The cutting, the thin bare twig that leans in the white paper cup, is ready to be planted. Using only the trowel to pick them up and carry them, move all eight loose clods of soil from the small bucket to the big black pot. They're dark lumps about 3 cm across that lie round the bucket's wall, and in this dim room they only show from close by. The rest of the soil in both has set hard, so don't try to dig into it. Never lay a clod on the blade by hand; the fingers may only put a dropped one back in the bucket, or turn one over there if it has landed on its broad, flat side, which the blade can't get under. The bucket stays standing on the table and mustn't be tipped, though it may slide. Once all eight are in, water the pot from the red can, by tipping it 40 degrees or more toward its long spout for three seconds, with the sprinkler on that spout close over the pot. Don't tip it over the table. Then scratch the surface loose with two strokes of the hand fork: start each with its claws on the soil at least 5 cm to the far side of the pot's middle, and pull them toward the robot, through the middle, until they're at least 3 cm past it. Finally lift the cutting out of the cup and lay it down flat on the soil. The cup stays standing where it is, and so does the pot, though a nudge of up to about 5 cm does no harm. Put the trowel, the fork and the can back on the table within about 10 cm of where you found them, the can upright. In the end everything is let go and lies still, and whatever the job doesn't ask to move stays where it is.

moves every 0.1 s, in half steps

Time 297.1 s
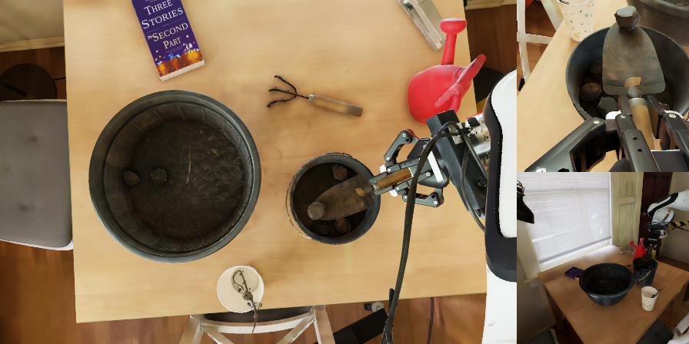C584 R541691261429563469462502592021e545605181

hold
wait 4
R486500500
R471500502
R434500508
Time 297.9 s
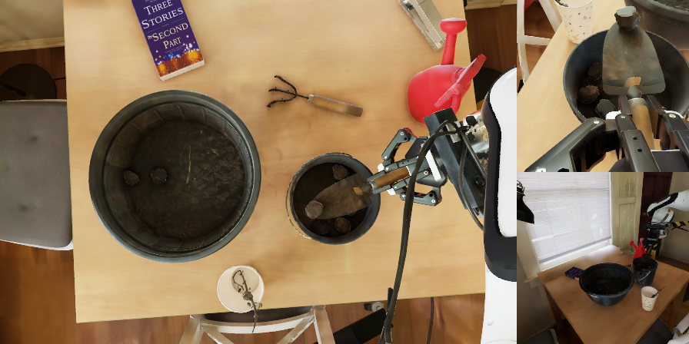C584 R539690261428562469462502592021e545605181

R401502511
R370504515
R354506516
R348504515503502494490
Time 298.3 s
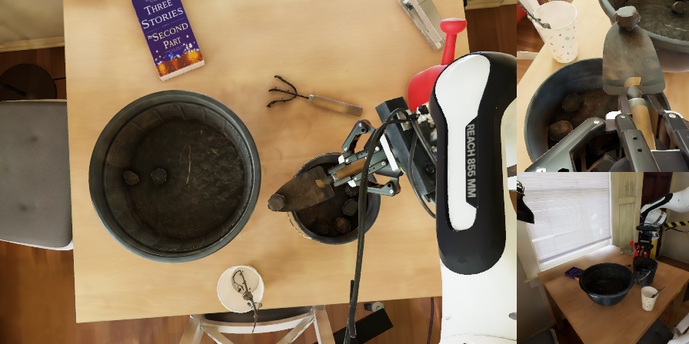C584 R521691265428561467460503592021e538605182

R351502512505504495490
R357500511505504497490
R361500509505504497490
R363500509503504496490
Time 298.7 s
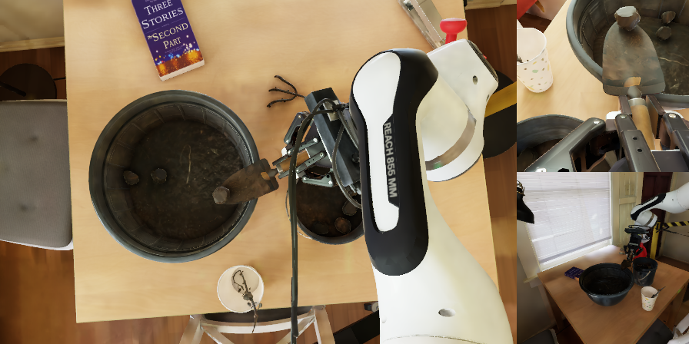C584 R497690268428561467459502591021e530603182

R363502511503506496490
R365506512505506495490
R371510513505504493490
R391520510506504487490
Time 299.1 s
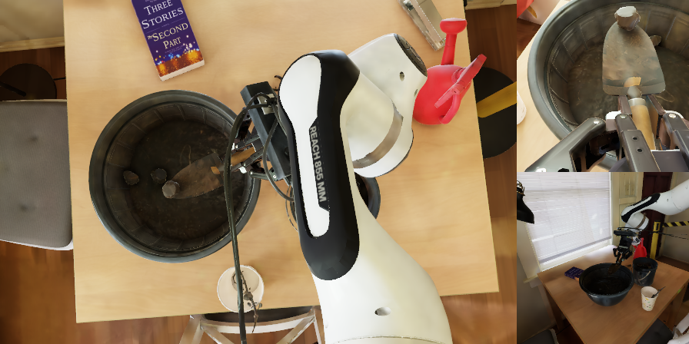C584 R476690271429562467460502591021e522603182

R409528510509504483490
R436542508512504477490
R455552505514502472490
R478566499516502464490
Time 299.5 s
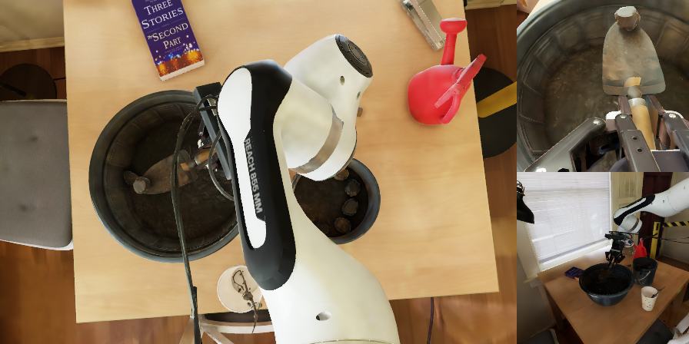C584 R463694273434569470461502592021e515603181

R493574495518500458490
R502560490519500454490
R506540487522500451490
R507506483525500445490
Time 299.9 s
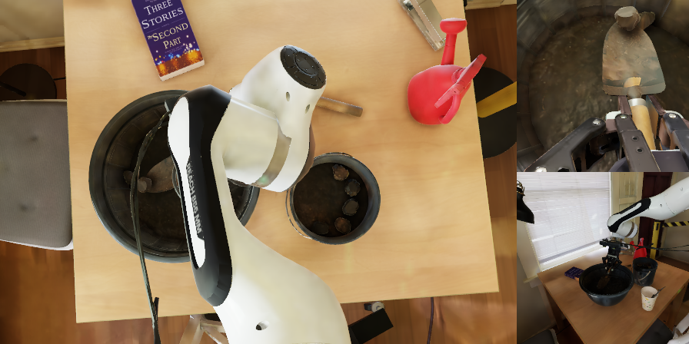C584 R460704273448582476462503592021e508602179

R507476481527500439490
R503460478529498440490
R502456476529498444490
R515454480523498453490
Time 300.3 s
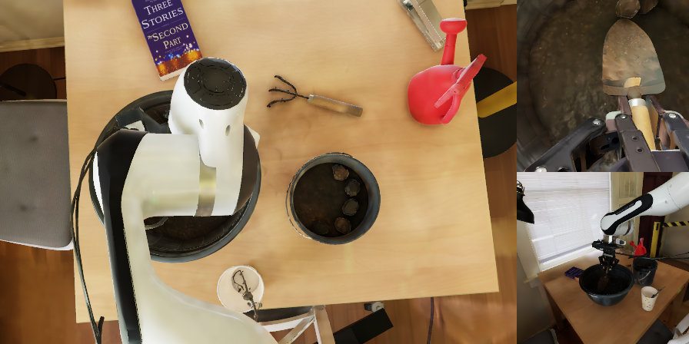C584 R457699272473595486462503593021e500595171

R532454487520498463490
R549444495516498474490
R558434503513498484490
R552420502507498497490
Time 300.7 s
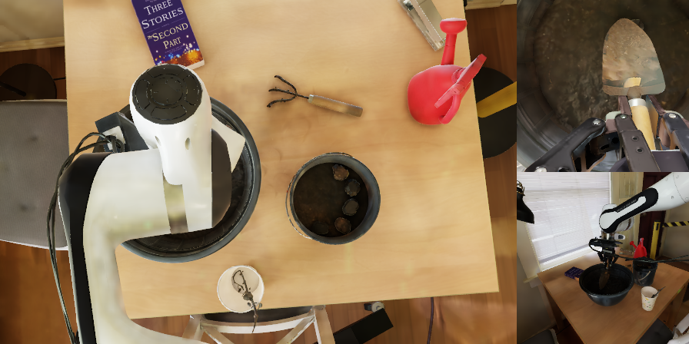C584 R459692273484598492463502593021e498591167

R541408494499498508490
R540406488494492515490
R542404490493488521490
R554420494493480521490
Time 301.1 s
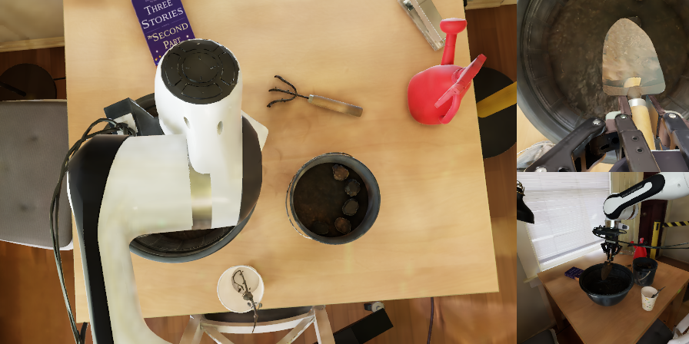C584 R466679273478597488463503593021e503587165

R565436498493474519490
R583460499496468516490
R595480502498462512490
R615496503499456508490
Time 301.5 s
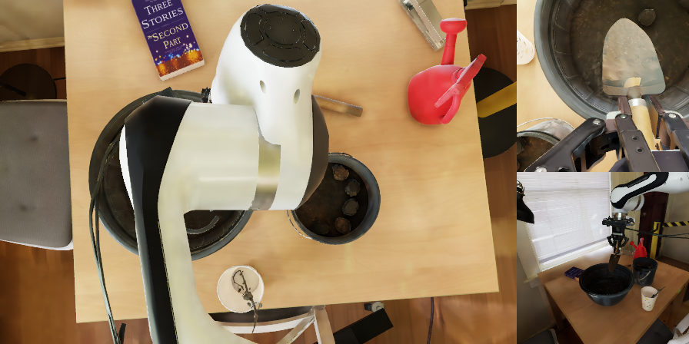C584 R479672273473594482452503588021e509587167

R627506505499450506490
R638514509501446504490
R644518512502446502490
R646520514500444500490
